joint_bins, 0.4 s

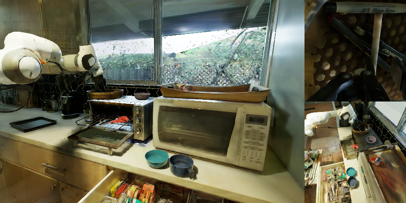R joints 17 33 1 -61 -3 123 92, 802 247 298, 43 12 -89, 86 25 45, 27. Camera 37 -594 433, 86 48 -18, 49 -87 0

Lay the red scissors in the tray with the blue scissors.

128 111 128 120 128 118 126 75
